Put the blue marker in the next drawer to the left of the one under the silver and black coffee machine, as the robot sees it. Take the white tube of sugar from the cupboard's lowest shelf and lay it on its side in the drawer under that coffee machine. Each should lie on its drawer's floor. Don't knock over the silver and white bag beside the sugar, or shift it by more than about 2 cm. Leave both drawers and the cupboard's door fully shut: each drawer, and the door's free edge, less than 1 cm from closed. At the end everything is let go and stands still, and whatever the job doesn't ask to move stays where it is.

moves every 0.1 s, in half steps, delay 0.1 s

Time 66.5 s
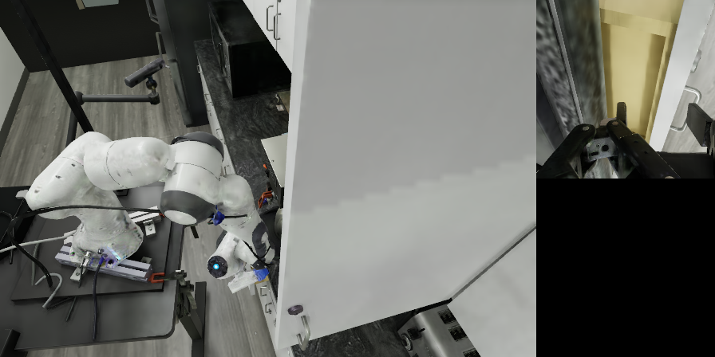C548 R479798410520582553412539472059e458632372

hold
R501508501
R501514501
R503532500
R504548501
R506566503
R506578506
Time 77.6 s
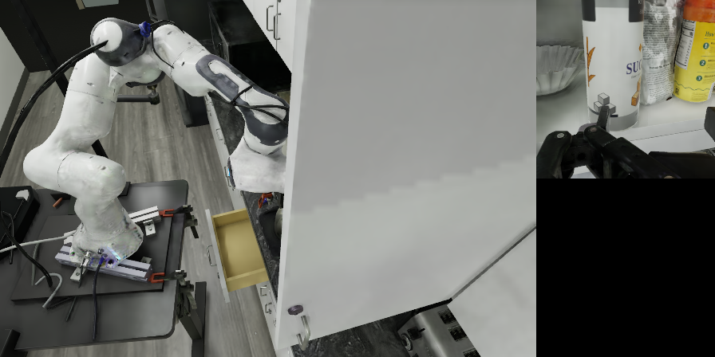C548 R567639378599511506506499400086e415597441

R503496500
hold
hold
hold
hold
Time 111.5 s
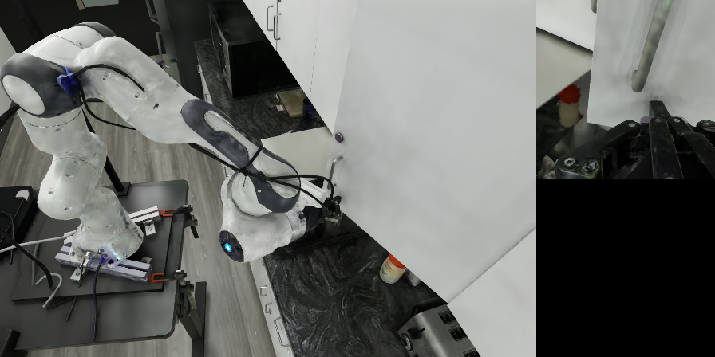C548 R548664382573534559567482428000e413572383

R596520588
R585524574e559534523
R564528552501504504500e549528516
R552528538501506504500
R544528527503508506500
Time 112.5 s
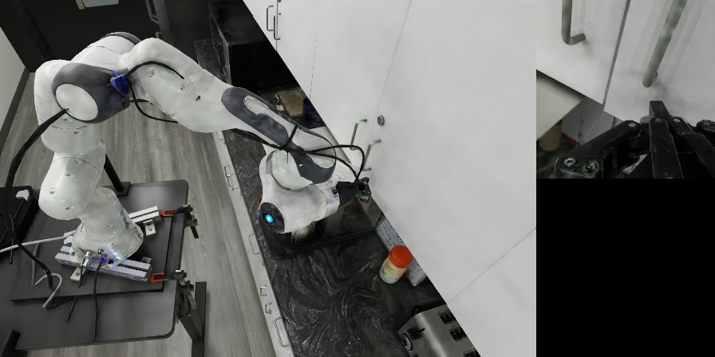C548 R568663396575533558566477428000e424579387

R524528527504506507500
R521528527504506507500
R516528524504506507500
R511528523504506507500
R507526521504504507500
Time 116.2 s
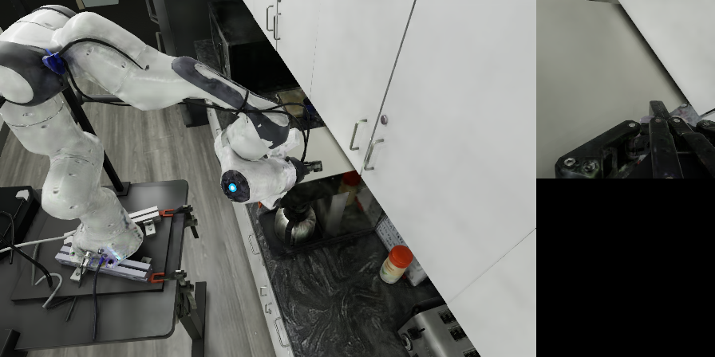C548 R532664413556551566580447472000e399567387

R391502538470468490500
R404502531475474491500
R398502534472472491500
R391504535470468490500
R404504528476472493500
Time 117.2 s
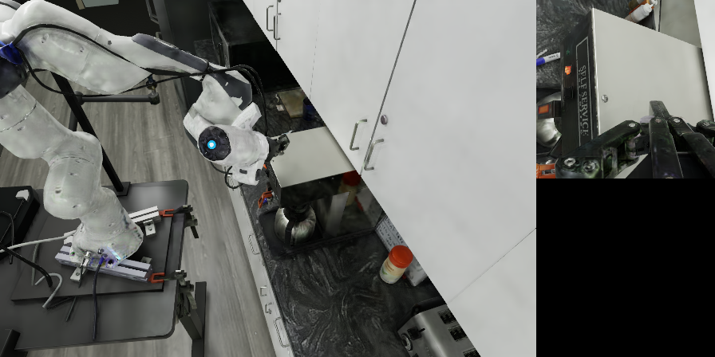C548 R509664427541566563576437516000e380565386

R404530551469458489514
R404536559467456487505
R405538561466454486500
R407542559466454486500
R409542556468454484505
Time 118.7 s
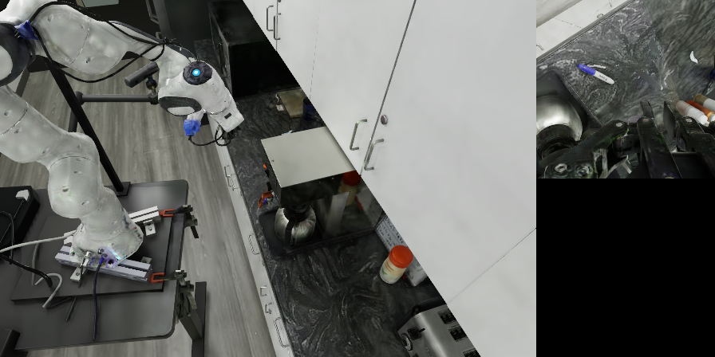C548 R472680467518589541514456589018e372565392

R429550545466458489500
R433552544466458489505
R441552542466458489500
R452560542467458487500
R460570540469458489500
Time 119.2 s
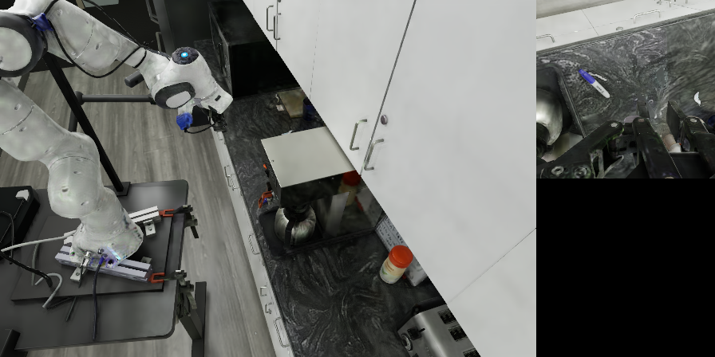C548 R459687480517594528485474596024e373565396

R476560521477470491500
R486570517480472494500
R491580514480470494500
R493580513480472494500
R490590518482470496500
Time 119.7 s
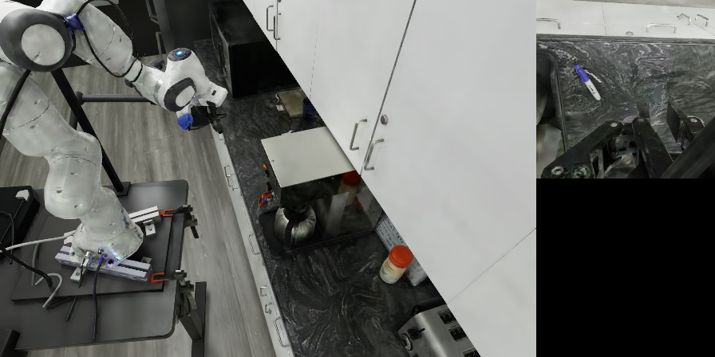C548 R454697488520596519464489593024e384567402

R490596521482470496500
R491592520484470496500
R493598521482470496500
R491600523480468494500
R491594523479470493500
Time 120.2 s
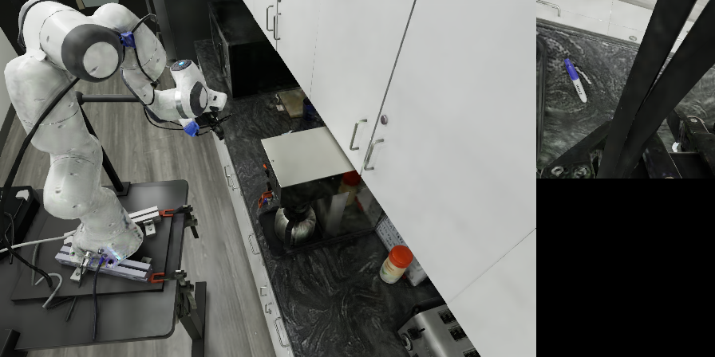C548 R452711494522596516446498584024e404572407

R493596521477468491500
R497596520476468487500
R501592516477468486500
R501594518477468486500e555562561
R503596520476466484500
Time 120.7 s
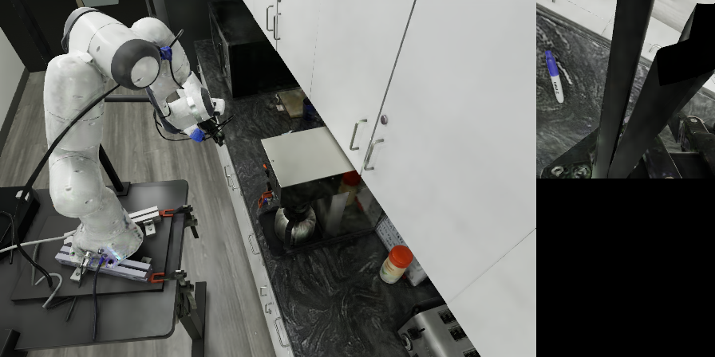C548 R448727501523597512431508572024e417581417

R506590517479468484500
R506592520479468484500
R504594521479466484500
R506588520479468484500
R506590523477466483500
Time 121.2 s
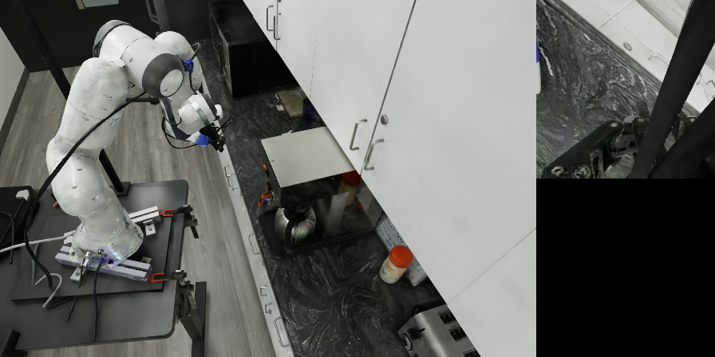C548 R446742508527596507419518556024e425593428

R508592523477462483500
R510586521477462483500
R510588521479462482500
R511590523479460482500
R511588520479462482500
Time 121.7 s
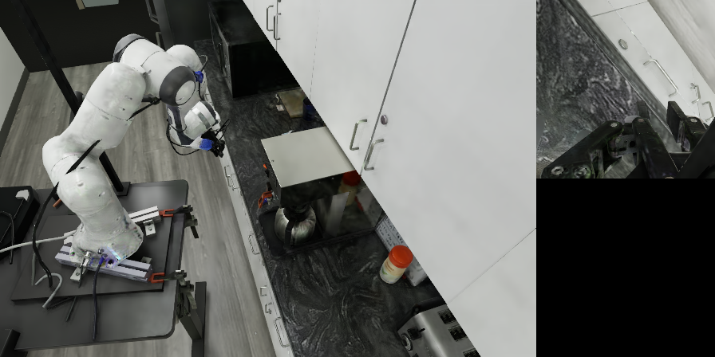C548 R444758514531595504412528538024e427607439

R513592518479462482500
R514594517477464480500
R516596518479464479500
R516598518479464479500
R517600517479464479500
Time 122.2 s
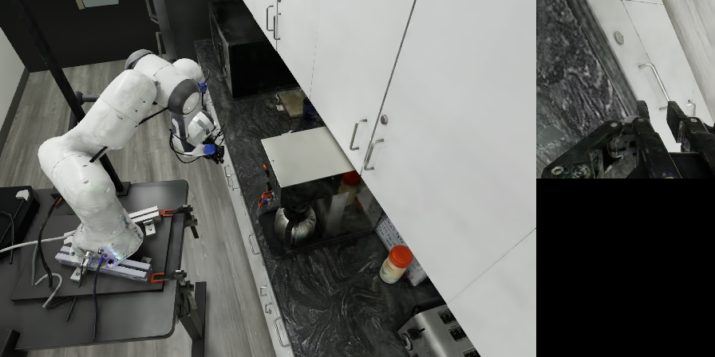C548 R442774519538593502409537518024e426622448

R517600517479464479500
R520574511484472482500
R520574511484472482500
R521576513483470480500
R523578514482468479500
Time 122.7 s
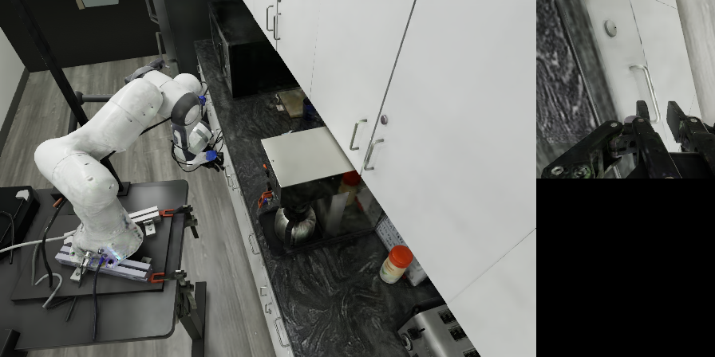C548 R441791522544590500410544501024e422637455

R518566513484474482500
R517560511484476482500
R520550511486478483500
R521542510487478484500
R523536509489480486500
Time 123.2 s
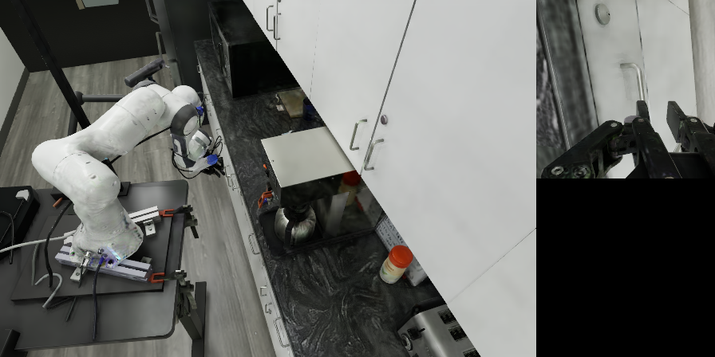C548 R441803525549587500413549488024e418650458

R523530506489482486500
R523524503490484487500
R520518503492484486500
R518516501492484486500
R518514501490484487500
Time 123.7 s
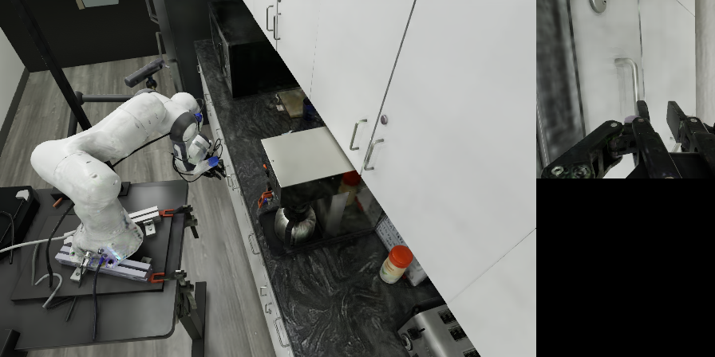C548 R441809526551586500415550483024e416657459

R518514501490486487500
R518508499492488489500e477514508
R520504497493490490500e480506508
R517498494493490490500
R513496496493492493500
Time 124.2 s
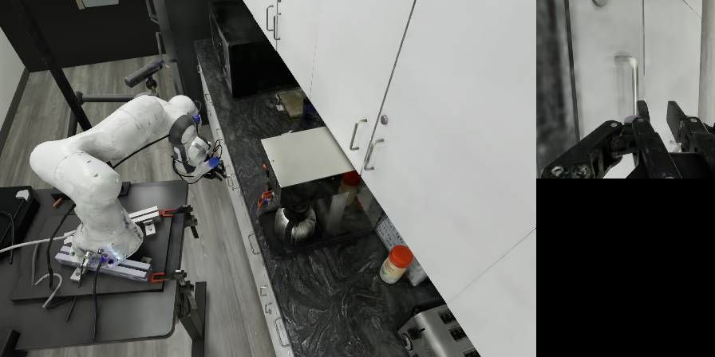C548 R442811527554584501418553479024e414661459

R513496496494492494500
R513496493494494494500
R511496494496494496500
R507496496
R501496499
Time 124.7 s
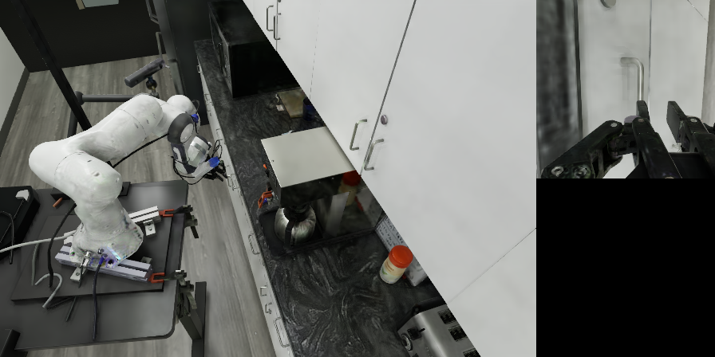C548 R443811527556583501420554476024e412661460

R500496500
R500496500
R500496500
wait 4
R499500496
R499500496
R499500496
R499500496
hold
hold
hold
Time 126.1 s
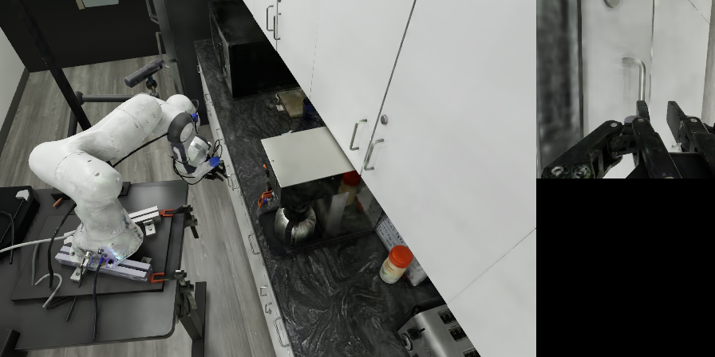C548 R443811526556583501420554474024e412661460

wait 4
R506508500
R511516500
R523532500
R531548500
R534558503
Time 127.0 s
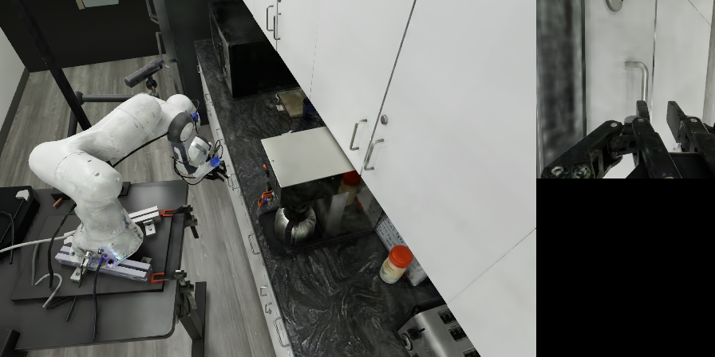C548 R445811526557582501420555474024e412661460

R534564506
R531562509
R527558510
R525556511
R525554511
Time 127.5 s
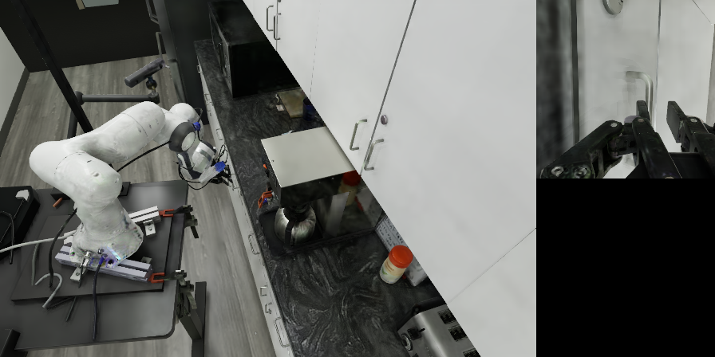C548 R450818525556583500420555475024e413669458

R523548511e482570482
R521542510e482564482
R516532510
R508524511
R504520510
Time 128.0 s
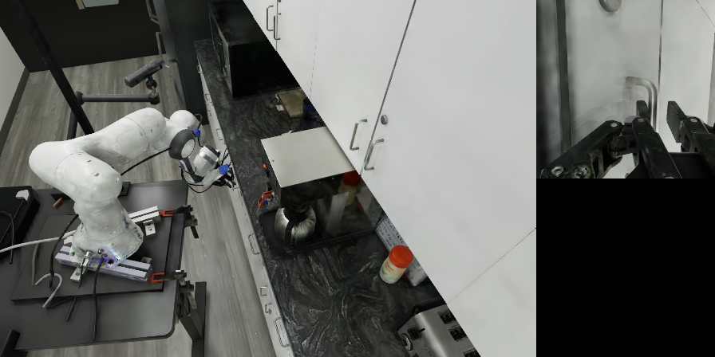C548 R453823525555583500419554475024e412675456

R503518508
R504518507500498500476
R504514507501500499476
R500500500500500500500
R500500500500500500510
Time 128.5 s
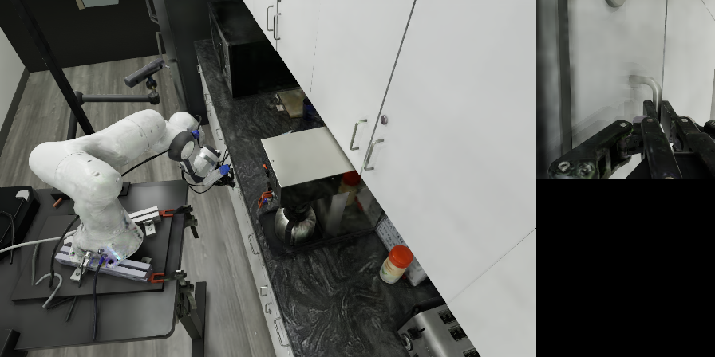C548 R454823526556583500420555475010e411677455

R499500499500500500512
R497498497500500500512
R499496499
R500494500
R503494500
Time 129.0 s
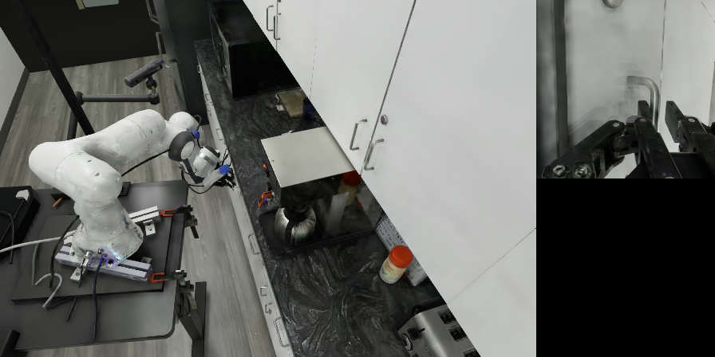C548 R454824525556583500420554474021e411677455

R503494500
R503494500500500500479
R503494500500500500479
R503494500500500500482
R497498500500500500491
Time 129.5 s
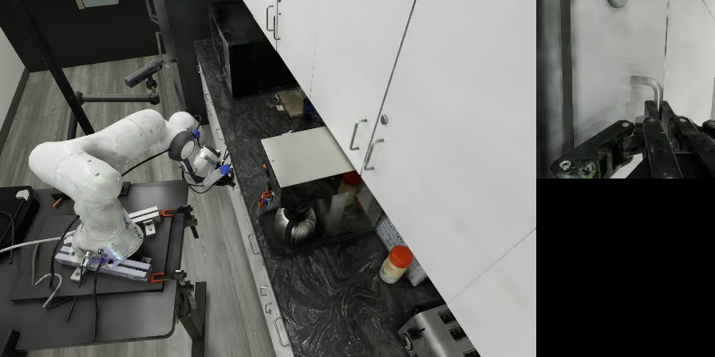C548 R454823525556583500420555474009e411677455

R496498499500500500491
R497498500500500500491
R496498499
R496498499
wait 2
R487498496
R479498493
R453498484500500503491
R431498479
